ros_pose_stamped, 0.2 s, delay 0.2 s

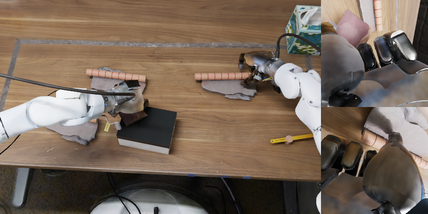R 659 -296 35, 0 21 -98, -100 1 0, 47, tips -24 -138 242, -23 -197 243, -3 -143 149, 20 -139 146, 38 -145 136. L 503 76 88, 38 23 -90, 53 -85 0, 73, tips -28 122 243, -30 209 243, -4 148 149, 15 150 144, 34 154 132. Camera -6 -53 1114, 44 2 -90, 5 -100 0
right_pose: {position: {x: 0.6592, y: -0.2955, z: 0.0350}, orientation: {x: -0.701, y: 0.705, z: 0.075, w: 0.075}}
right_gripper: {position: 0.0471}
right_thumb: {thumb_x: -0.0240, thumb_y: -0.1383, thumb_z: 0.2418}
right_index: {index_x: -0.0231, index_y: -0.1965, index_z: 0.2430}
right_middle: {middle_x: -0.0030, middle_y: -0.1432, middle_z: 0.1489}
right_ring: {ring_x: 0.0203, ring_y: -0.1394, ring_z: 0.1460}
right_little: {little_x: 0.0378, little_y: -0.1455, little_z: 0.1365}
left_pose: {position: {x: 0.5027, y: 0.0757, z: 0.0884}, orientation: {x: -0.936, y: -0.267, z: -0.219, w: 0.062}}
left_gripper: {position: 0.0729}
left_thumb: {thumb_x: -0.0285, thumb_y: 0.1220, thumb_z: 0.2435}
left_index: {index_x: -0.0299, index_y: 0.2090, index_z: 0.2434}
left_middle: {middle_x: -0.0044, middle_y: 0.1483, middle_z: 0.1494}
left_ring: {ring_x: 0.0149, ring_y: 0.1497, ring_z: 0.1438}
left_little: {little_x: 0.0337, little_y: 0.1537, little_z: 0.1321}

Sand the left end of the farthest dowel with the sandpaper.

right_pose: {position: {x: 0.6592, y: -0.2955, z: 0.0350}, orientation: {x: -0.701, y: 0.705, z: 0.074, w: 0.075}}
right_gripper: {position: 0.0482}
left_pose: {position: {x: 0.5344, y: 0.0289, z: 0.1167}, orientation: {x: -0.927, y: -0.319, z: -0.190, w: 0.059}}
left_gripper: {position: 0.0594}
left_thumb: {thumb_x: -0.0286, thumb_y: 0.1217, thumb_z: 0.2434}
left_index: {index_x: -0.0297, index_y: 0.2084, index_z: 0.2434}
left_middle: {middle_x: -0.0043, middle_y: 0.1482, middle_z: 0.1495}
